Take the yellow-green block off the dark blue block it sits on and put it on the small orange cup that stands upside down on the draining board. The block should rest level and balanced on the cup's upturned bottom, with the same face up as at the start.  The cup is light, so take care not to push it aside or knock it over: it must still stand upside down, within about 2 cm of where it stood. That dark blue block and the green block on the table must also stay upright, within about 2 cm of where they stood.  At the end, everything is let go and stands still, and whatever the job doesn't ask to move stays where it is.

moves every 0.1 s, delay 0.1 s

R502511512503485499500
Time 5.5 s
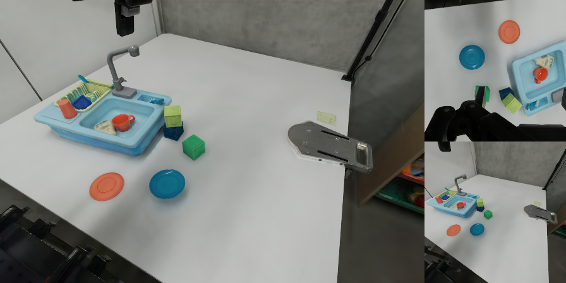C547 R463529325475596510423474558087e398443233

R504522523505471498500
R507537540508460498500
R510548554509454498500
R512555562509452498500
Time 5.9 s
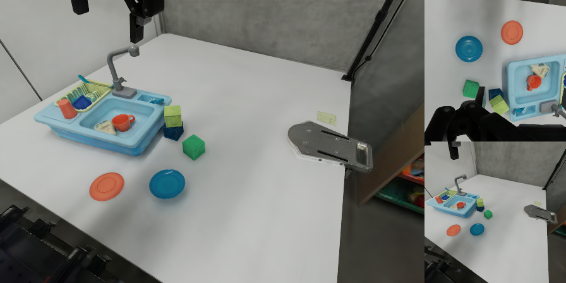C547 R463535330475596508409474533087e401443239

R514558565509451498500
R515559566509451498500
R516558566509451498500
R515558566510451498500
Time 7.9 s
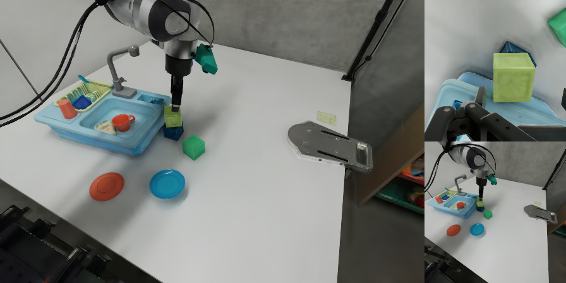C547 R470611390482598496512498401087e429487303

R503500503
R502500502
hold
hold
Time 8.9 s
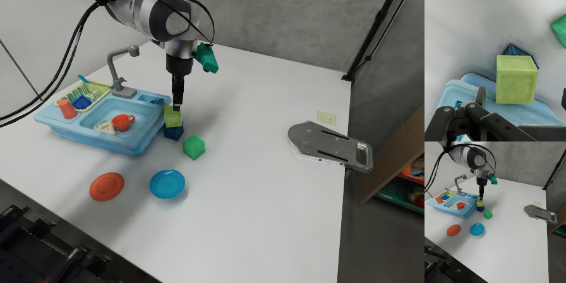C547 R471612391483599498514500401087e430488303

R492543502
R495535501
R497525502
R499512503
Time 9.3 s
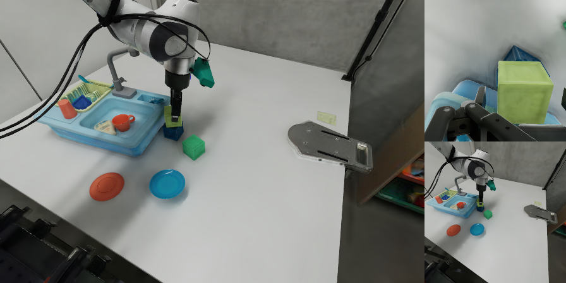C547 R468624391483598497514500401087e431493305

R500503503
R500499502
R500498501
hold
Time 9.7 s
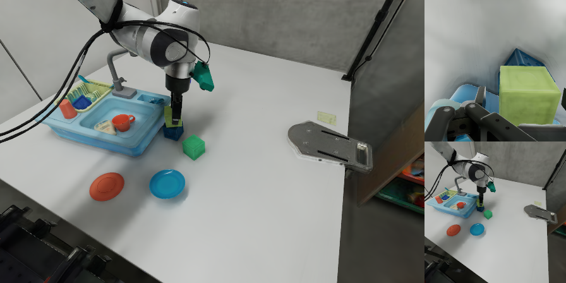C547 R468626391483598498514500401087e431495306

hold
hold
R499499500499500500460
R499499500499500500460
R499499500499500500460
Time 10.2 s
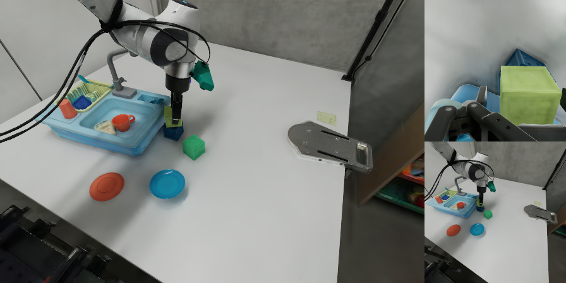C547 R468626392483598498514500401080e431495306

R500499499499500500460
R500499498499500500460
R501498498499501500460
R503490496499501500460
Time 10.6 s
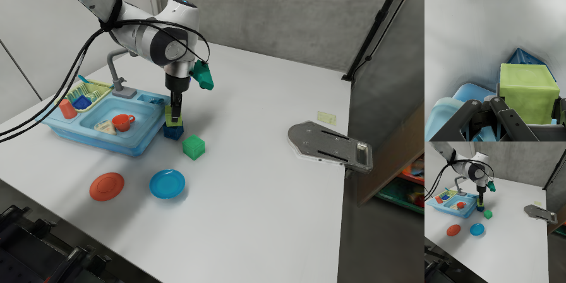C547 R468625392483599498514500401048e431495306

R506482495499501500460
R507464489499501500460
R506447484
R491433473
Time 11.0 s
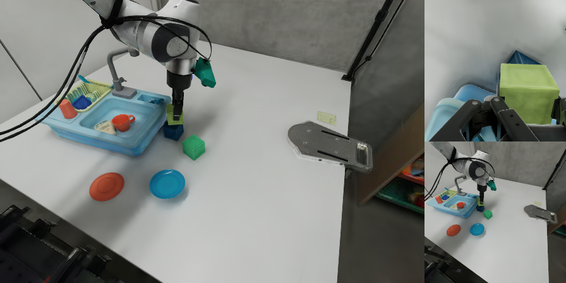C547 R470622392484599498514500401048e431493305

R476426462
R454432453
R438440448
R423452448
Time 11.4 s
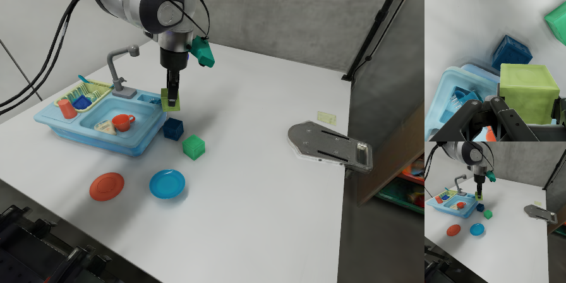C547 R466604387483599498514500401048e427479299

R416461451
R413470457
R414476461
R414482468
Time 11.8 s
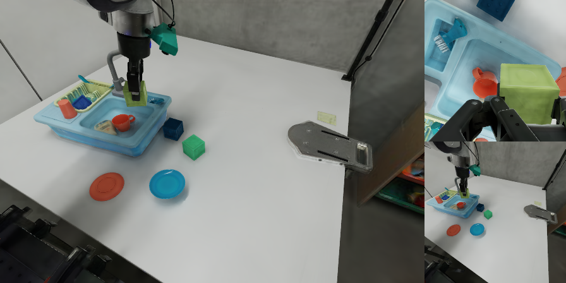C547 R443593377482598495515498401048e416463289

R415485474502502499490
R416489484502502499490
R417491493503502500490
R420495506503503500490
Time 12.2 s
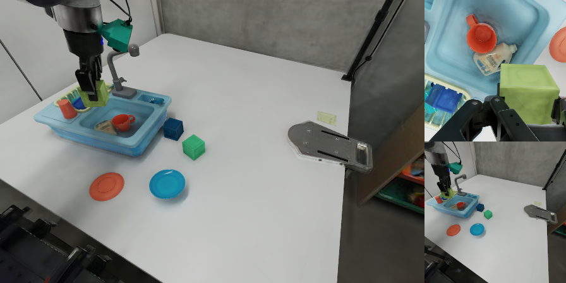C547 R417591373483598494516497401048e407457283

R422498515503503500490
R433501524503503500490
R444504531502503500490
R461506532502503500490
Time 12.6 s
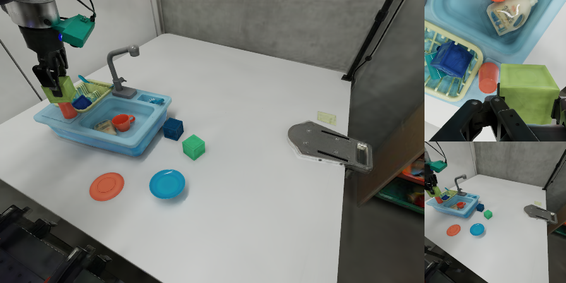C547 R393590376483598496516498401048e401456283

R475507532
R489507523
R496505515
R499502509
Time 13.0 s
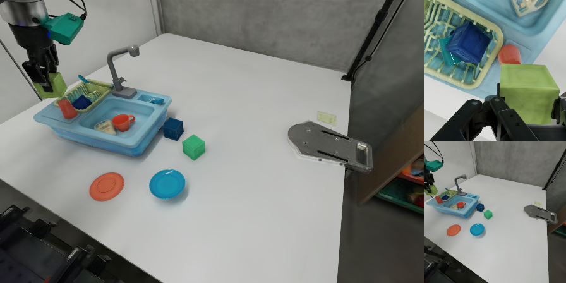C547 R385591383483598496515499401048e399459288

R500500506
R500499505
R500499504
R500499503
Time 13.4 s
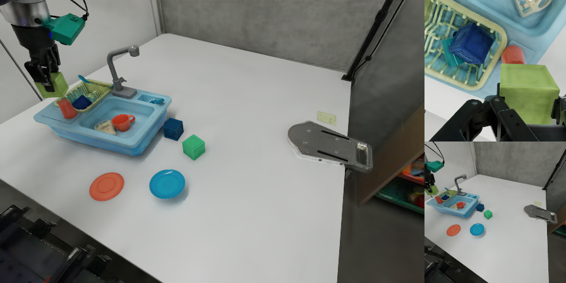C547 R385592384483598497514499401048e399460289

R499500502
hold
hold
hold
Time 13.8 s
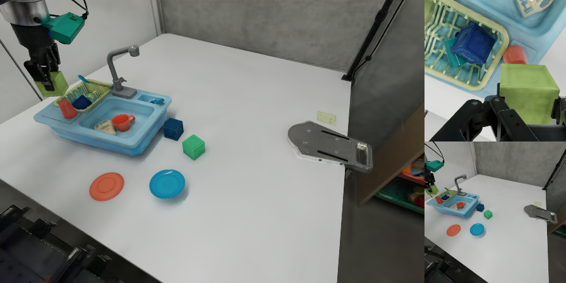C547 R384591385483599497514500401048e399460289

hold
hold
hold
hold
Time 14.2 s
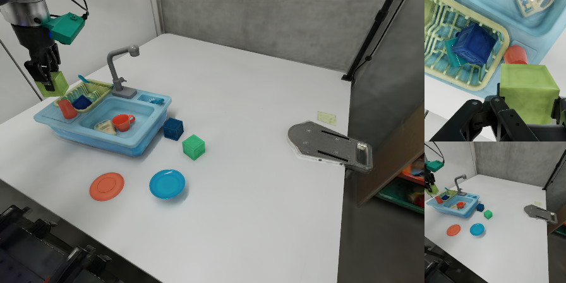C547 R385592385483599498514500401048e399460289

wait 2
R501506499
R501511499
R502515499
R502516498
R502514498
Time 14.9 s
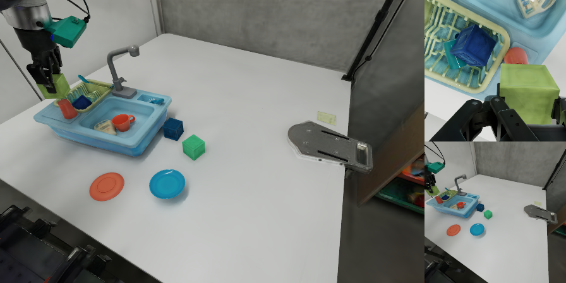C547 R385594385483599498513500401048e399461291

R501509498
R501507498
R501507499
R501508499
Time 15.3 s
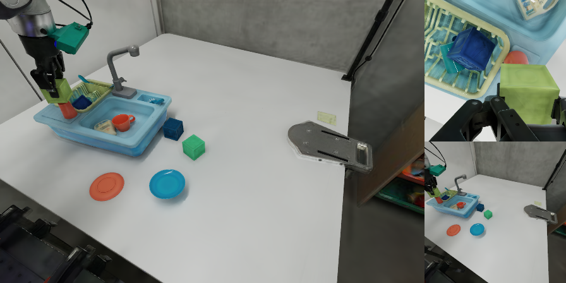C547 R385598385483599497513500401048e400463292

R501508499
R500506499
R500503499
hold
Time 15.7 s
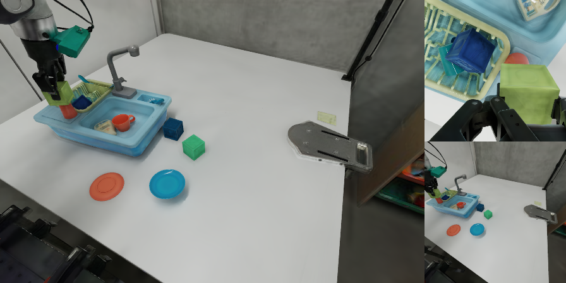C547 R385600385483599497513500401048e400463293

hold
hold
R501501499500499500539
R501501499500499500539
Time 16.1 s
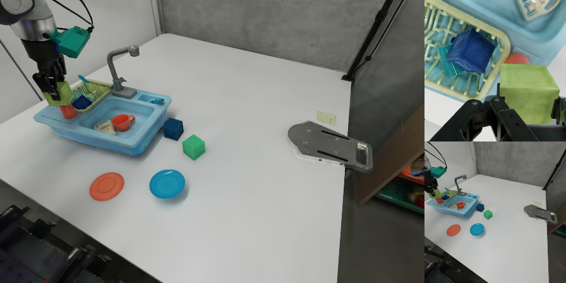C547 R385600385483599497513500401048e400463293

R501501499500499500539
R501501499500499500533
R501495499500499500524
R501488499500499500516
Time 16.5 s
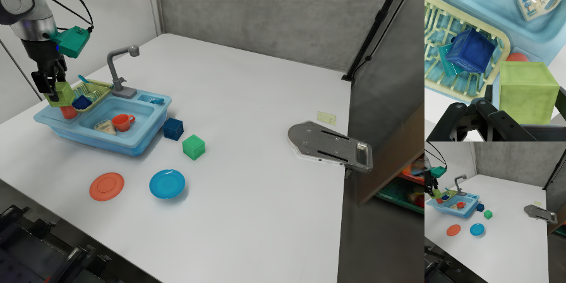C547 R385600385483599497513500401075e400463293

R501472499500500500507
R501455499
R501444497
R500438495
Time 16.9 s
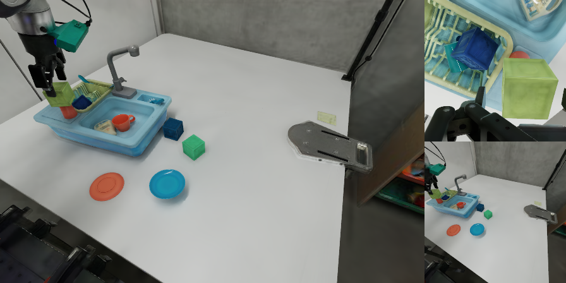C547 R385594386483599499514501401087e400461291

R499454493
R498471492
R498487492497501501500
R498496492497501501500
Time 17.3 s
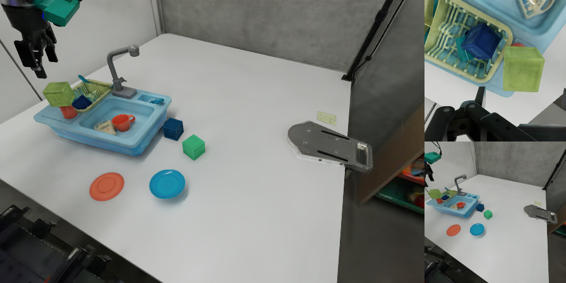C547 R386582387484599500515502401087e399457285

R498497492497501501500
R498497493497501501500
R498497494498502501500
R498496497
